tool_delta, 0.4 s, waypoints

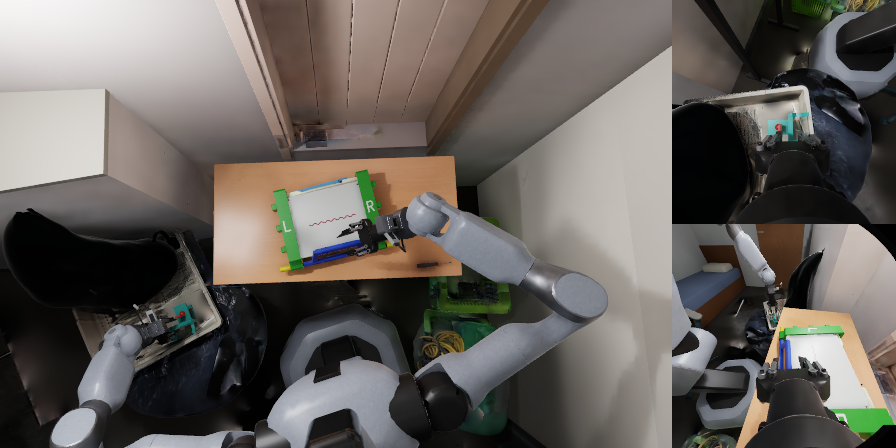R 11 1238 112, -69 71 -16, -24 0 97, 45. L -554 1568 -133, 16 98 8, 40 1 -92, 31. Camera 1363, 0 99 14, 100 0 0

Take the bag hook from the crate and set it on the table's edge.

R500500500500500500501 L501504535499500500498
